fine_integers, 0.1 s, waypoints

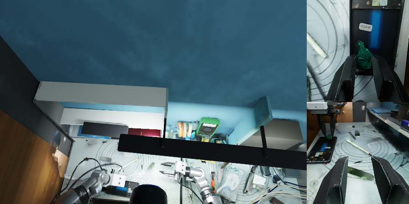R 231 -39 96, 9 99 -13, 100 -9 -1, 29. L 151 186 38, -1 -26 -97, -100 5 0, 20. Camera 30 1 1137, 47 3 -88, 8 -100 1
23085,-3918,9617,-13769,-12479,-12073,2929,15108,18638,3829,20301,-21302,2687,1995

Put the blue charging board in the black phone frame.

23074,-3922,9610,-13841,-12464,-12011,2980,14061,17751,1728,20342,-21429,2287,0
